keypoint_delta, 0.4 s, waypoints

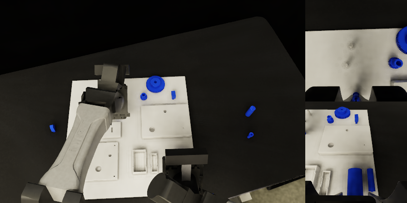R 71 737 145, -2 64 77, 100 0 3, 49. L -110 751 320, -1 89 46, 100 0 2, 11. Camera 777, 0 90 44, 100 0 0

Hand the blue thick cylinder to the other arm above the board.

R498510507502502498492502499 L499500500492500499513500500
